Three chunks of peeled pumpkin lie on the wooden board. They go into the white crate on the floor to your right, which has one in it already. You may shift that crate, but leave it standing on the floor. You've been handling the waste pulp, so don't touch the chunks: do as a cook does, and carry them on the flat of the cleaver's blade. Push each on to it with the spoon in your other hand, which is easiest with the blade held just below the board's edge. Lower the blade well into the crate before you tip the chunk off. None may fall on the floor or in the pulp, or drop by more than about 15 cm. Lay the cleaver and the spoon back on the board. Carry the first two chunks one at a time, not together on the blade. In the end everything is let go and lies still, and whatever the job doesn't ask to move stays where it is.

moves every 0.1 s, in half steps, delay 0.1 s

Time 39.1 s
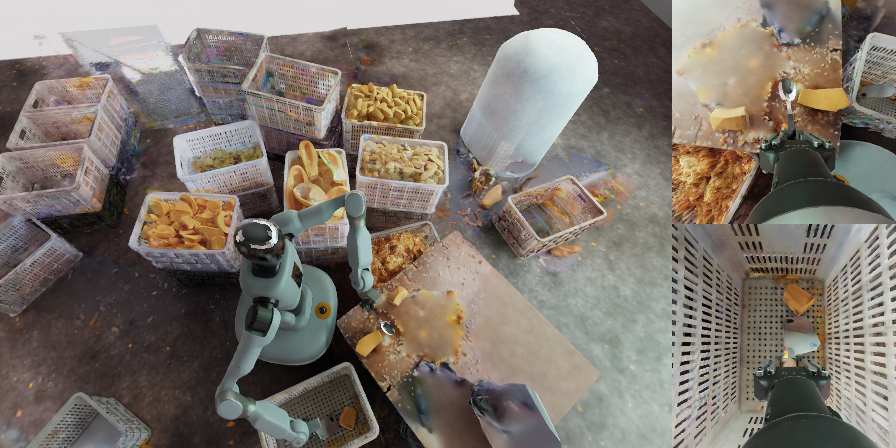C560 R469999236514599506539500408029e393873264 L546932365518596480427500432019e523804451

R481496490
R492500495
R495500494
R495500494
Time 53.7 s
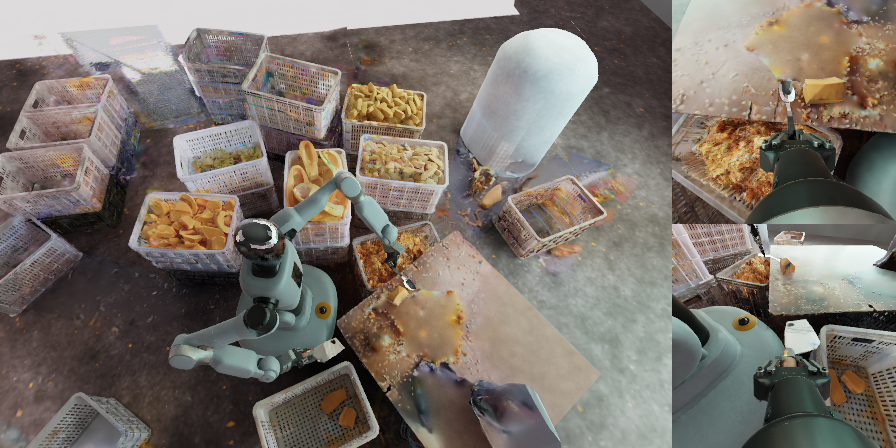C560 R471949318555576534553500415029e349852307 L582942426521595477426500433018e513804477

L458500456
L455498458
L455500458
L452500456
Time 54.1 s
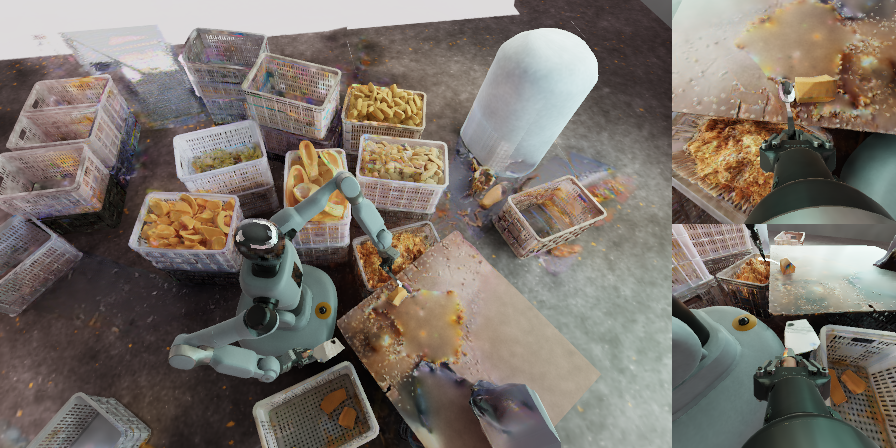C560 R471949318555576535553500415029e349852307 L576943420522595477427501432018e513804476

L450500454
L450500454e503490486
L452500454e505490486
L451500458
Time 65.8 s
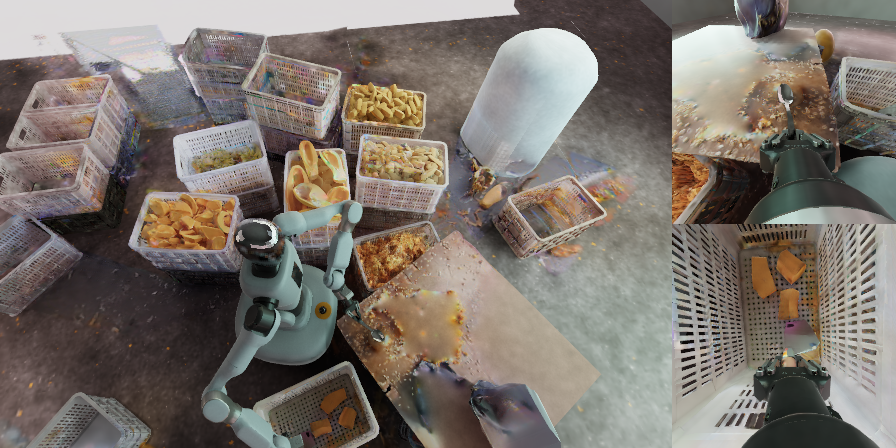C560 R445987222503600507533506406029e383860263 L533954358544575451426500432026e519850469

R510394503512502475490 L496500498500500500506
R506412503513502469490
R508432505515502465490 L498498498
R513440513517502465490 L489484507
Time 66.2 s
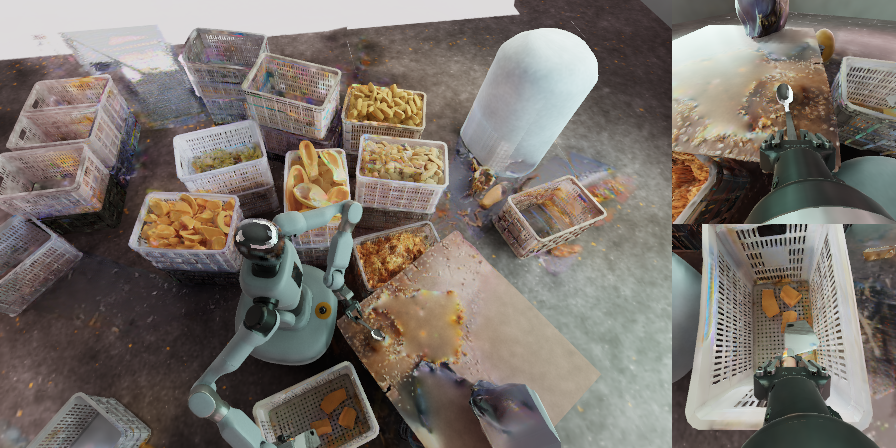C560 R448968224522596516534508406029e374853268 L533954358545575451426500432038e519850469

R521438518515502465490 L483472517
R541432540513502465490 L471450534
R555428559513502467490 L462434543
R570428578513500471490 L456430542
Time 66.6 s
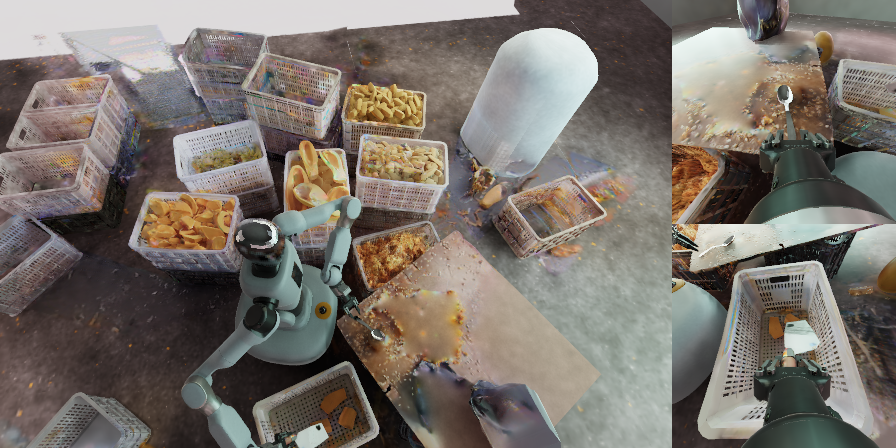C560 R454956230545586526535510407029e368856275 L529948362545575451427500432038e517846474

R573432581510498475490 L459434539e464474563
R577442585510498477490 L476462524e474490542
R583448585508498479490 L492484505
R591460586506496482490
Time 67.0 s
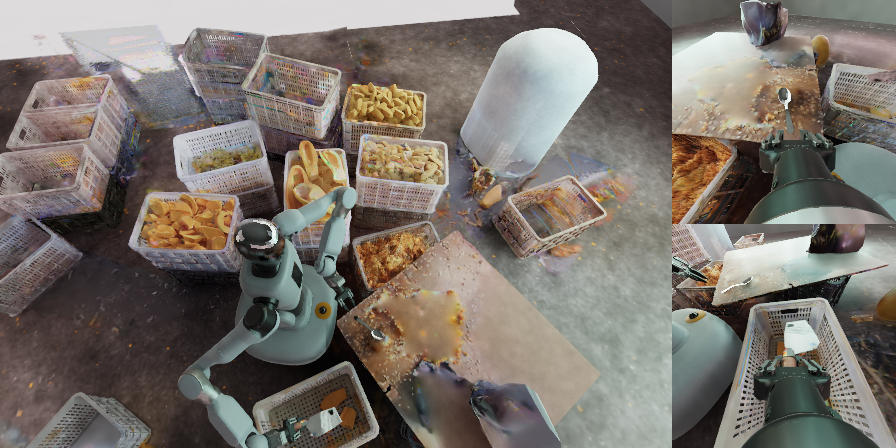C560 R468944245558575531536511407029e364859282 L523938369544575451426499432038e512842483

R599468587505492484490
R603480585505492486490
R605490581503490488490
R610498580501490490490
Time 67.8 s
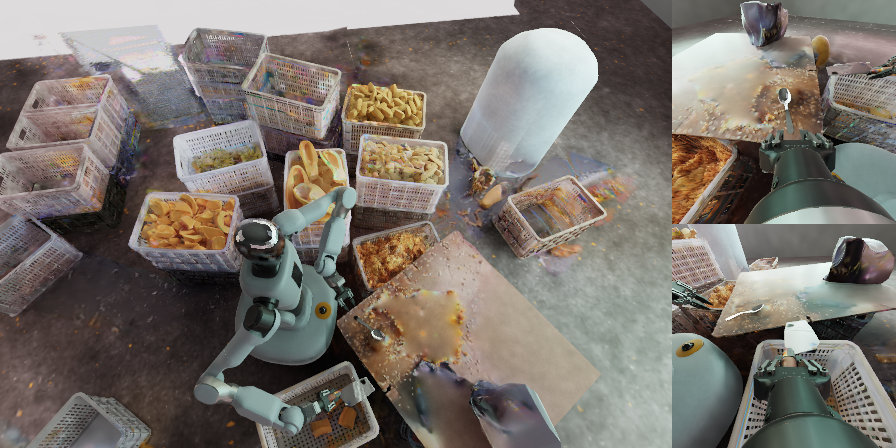C560 R508941274564567538545507411029e376871276 L523938369544575451426499432038e512841484

R608502580501490492490
R610498580501488492490
R610500576501488492490
R612500574501490492490
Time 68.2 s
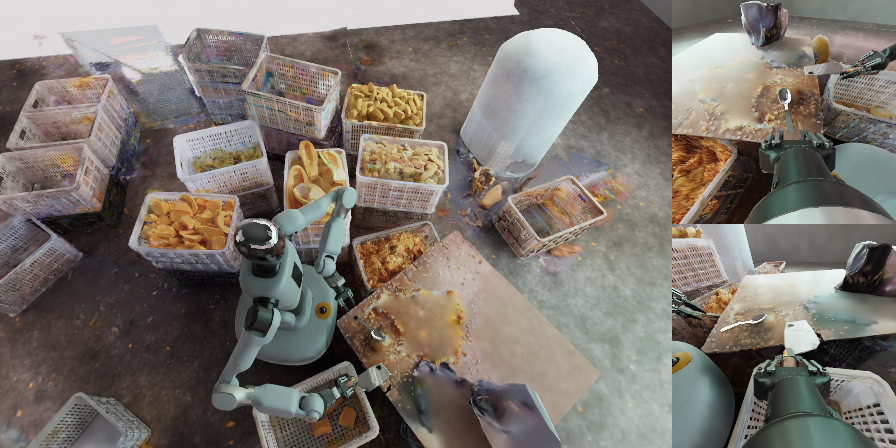C560 R528942288564565542551505414029e391880271 L523938369544575451426500432038e512841484

R610500574501490492490
R612498576501490492490e603540495
R612498576501492492490e606538501
R598506569501492494490
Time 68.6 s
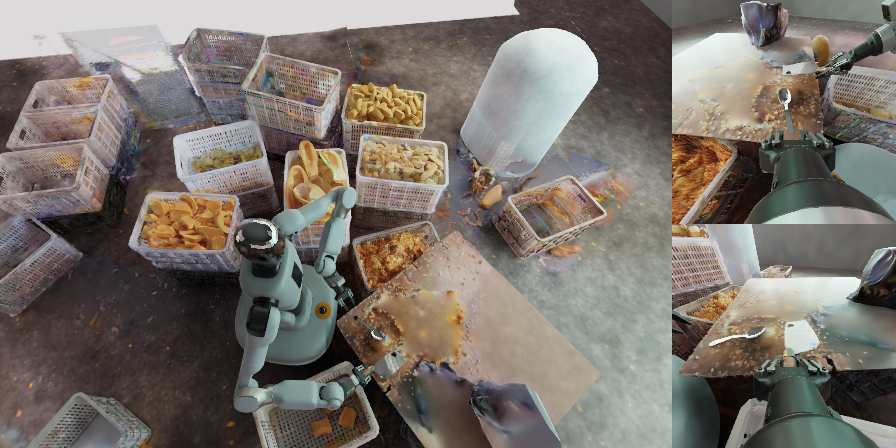C560 R549944301564562545556502417029e410888269 L523938369544575451426500432038e512841484

R589514564500494496490
R568522548498496500490
R551524540
R538526527
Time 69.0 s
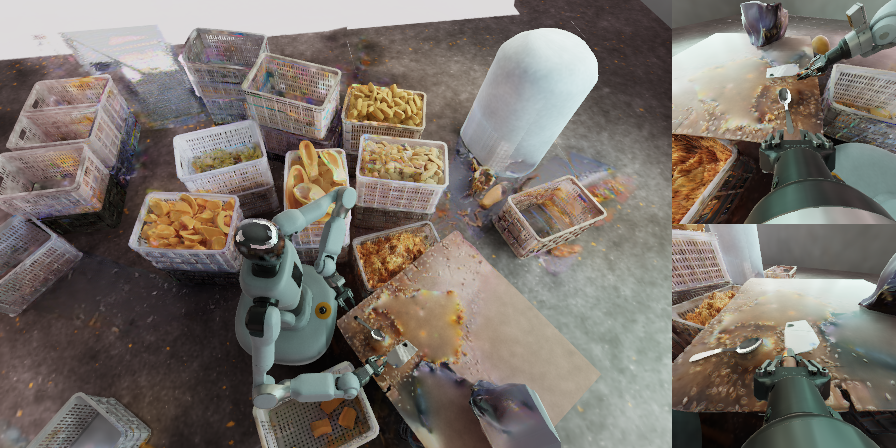C560 R564949311563563546559500419029e425894273 L523938369544575451426500432038e512841484

R528526524500498500490
R517512515
R509502511
R503498506
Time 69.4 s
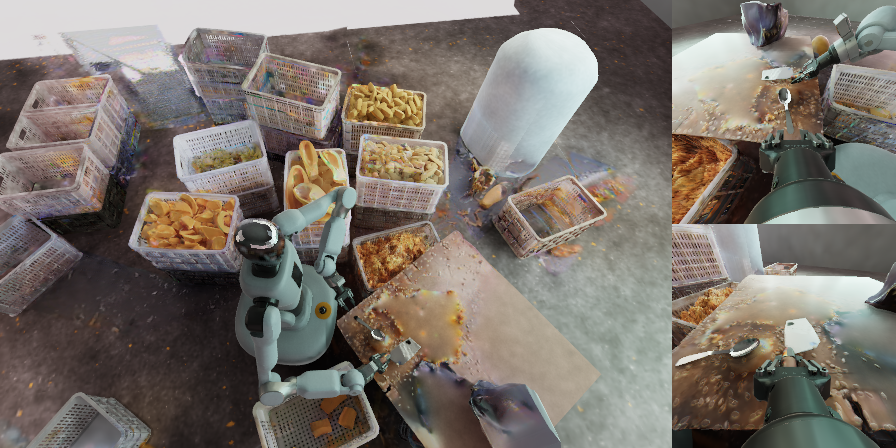C560 R568953314562563546559500419029e431897275 L523938369544575451426500432038e512841484

R503496506
R501496506
R501496506
R502496504
R502498504
R502498504
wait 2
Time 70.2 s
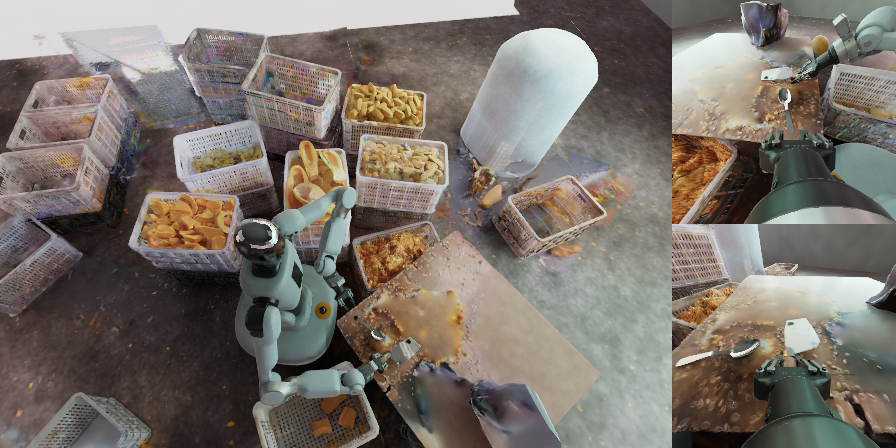C560 R568953315563563546559500419029e431897275 L523938369544575451426500432038e512841484

hold
R500498500500500500524
R500498500500500500524
R500498498500500500521
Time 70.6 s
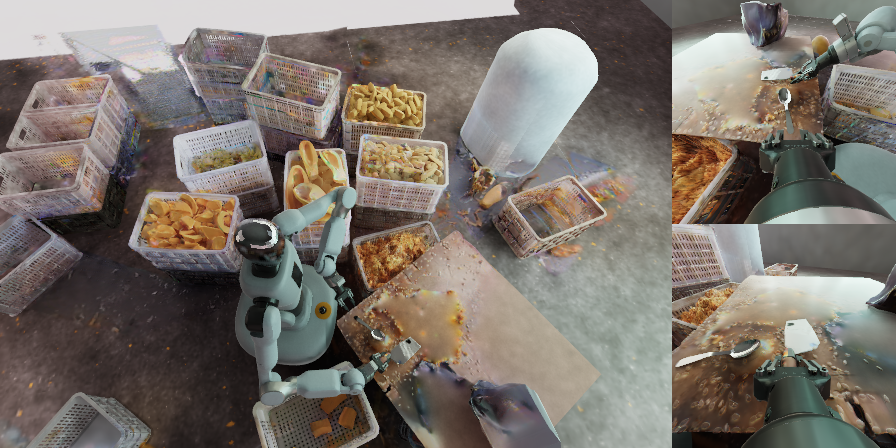C560 R568953315563563546559500420038e431897275 L523938369544575451426500432038e512841484

R500500498500500502507
R487504491
R475504482
R468502475
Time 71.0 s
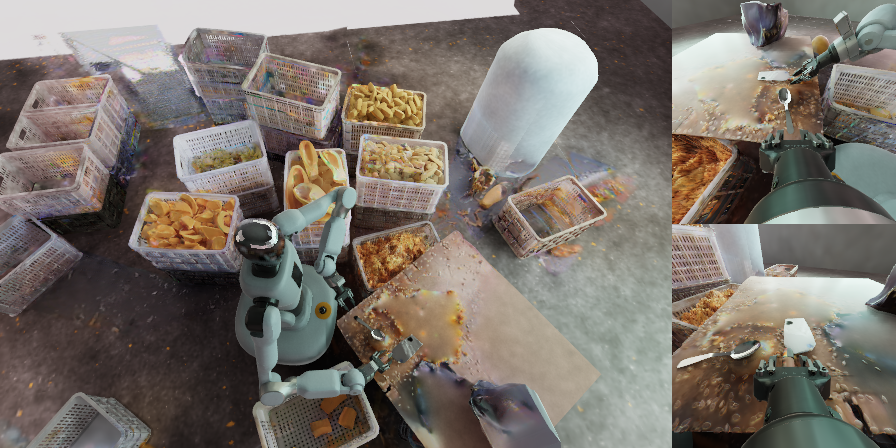C560 R568952314563563546559500420051e430896275 L523938369544575451426500432038e512841484

R466498475
R462478475
R458458472
R462440471e459456460
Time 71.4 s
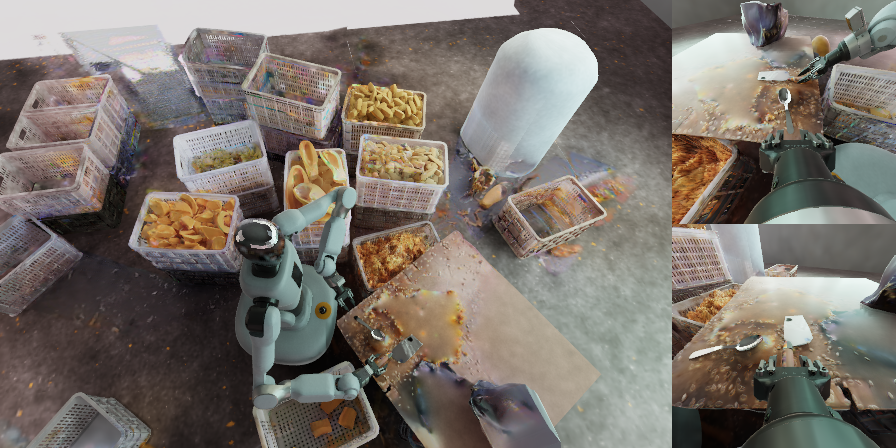C560 R561948310562563546559500420051e424893271 L523938369544575451426500432038e512841484

R464432473e463452459
R468436475
R470442479
R481470488
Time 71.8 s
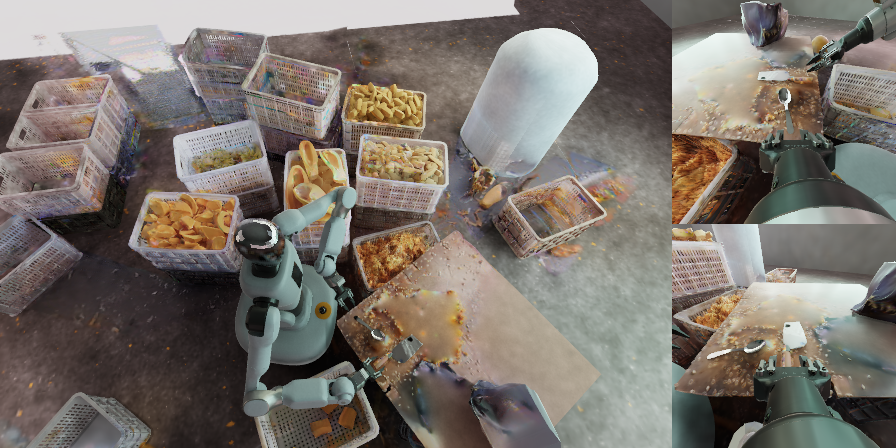C560 R555935305563563546559500420051e418885264 L523938369544575451426500432038e512841484

R490492495
R494506501e497490494
R496504500e497492494
R496504498
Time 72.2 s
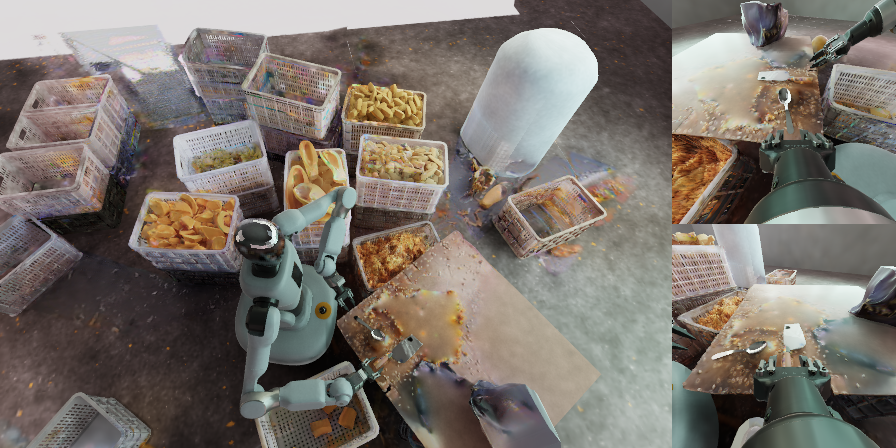C560 R554932304563563546559500419051e416883263 L523938369544575451426500432038e512841484

R498504500
hold
hold
hold
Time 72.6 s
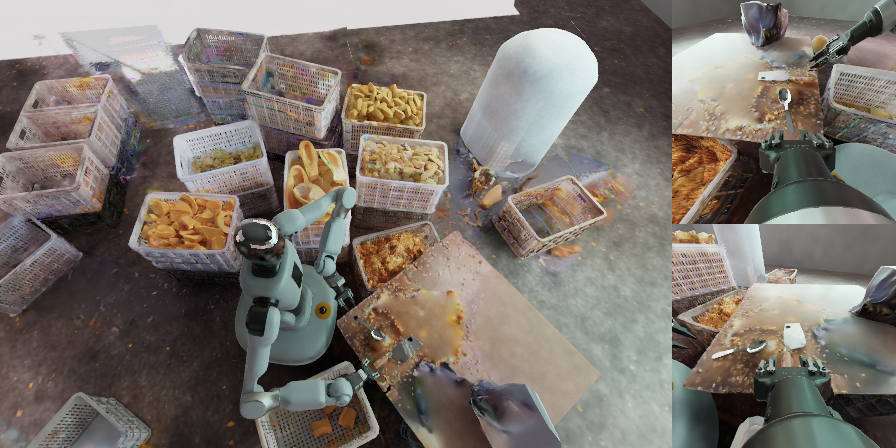C560 R554932304562563546560500420051e416883263 L523938369544575451426500432038e512841484

hold
hold
hold
hold
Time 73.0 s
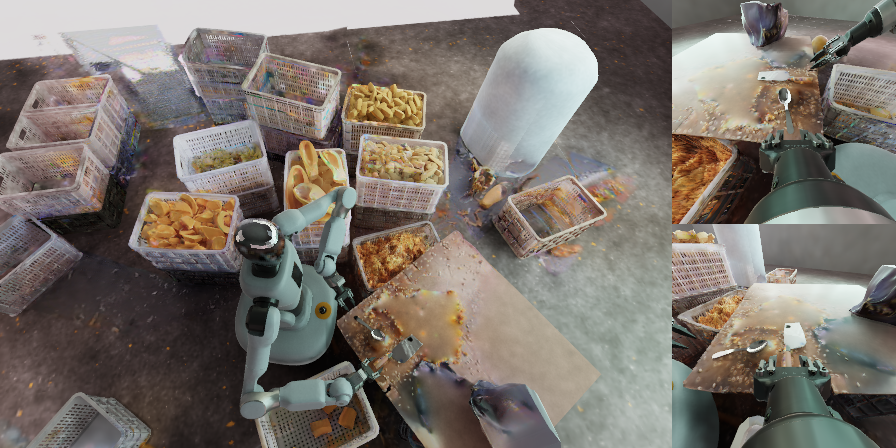C560 R554933304562563546560500420051e416883263 L523938369544575451426500432038e512841484

hold
hold
hold
hold
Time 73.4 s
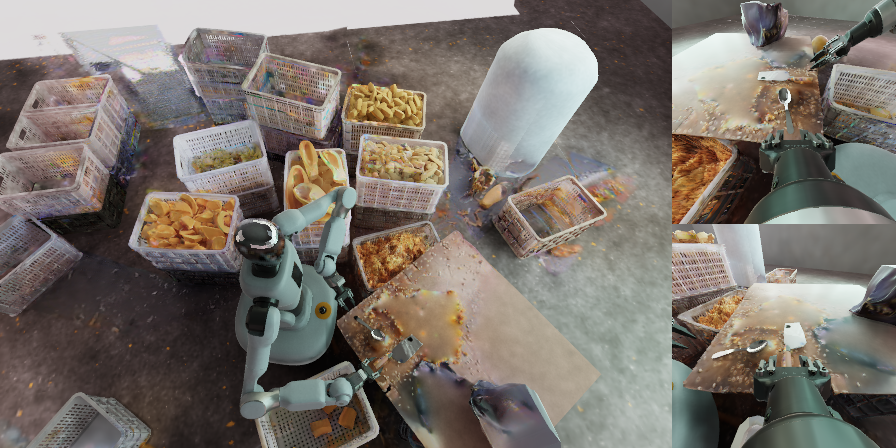C560 R554933304562563546559500420051e416883263 L523938369544575451426500432038e512841484

hold
hold
hold
hold
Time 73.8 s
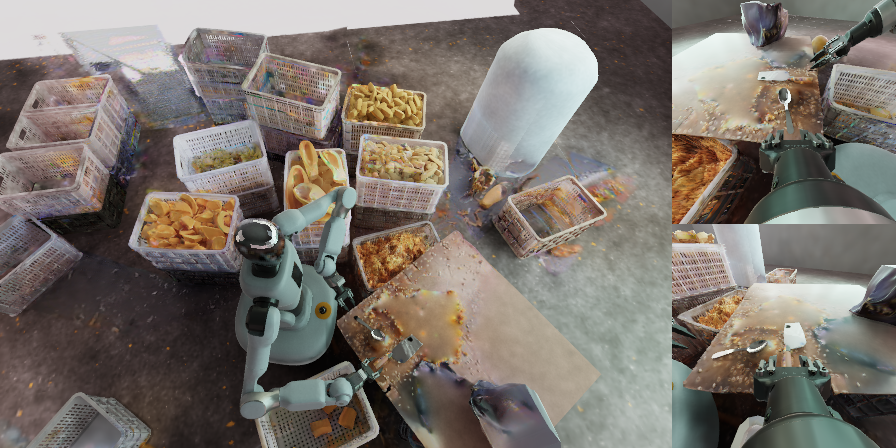C560 R554933304562563546559500420051e416883263 L523938369544575451426500432038e512841484

done
